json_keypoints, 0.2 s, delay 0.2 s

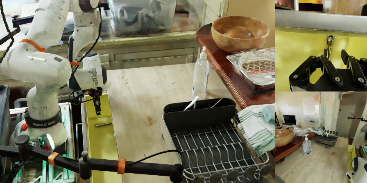R 222 358 -120, 3 0 -100, 1 100 0, 37. Camera 139 -1070 1007, 17 80 -58, 98 -20 0
{"arm": {"points": [218.6, 358.0, 0.4, 221.7, 329.4, -119.6, 222.1, 386.8, -119.6]}}

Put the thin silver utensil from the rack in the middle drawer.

{"arm": {"points": [217.7, 326.9, 90.4, 224.6, 292.5, -27.8, 209.4, 347.4, -31.0]}}
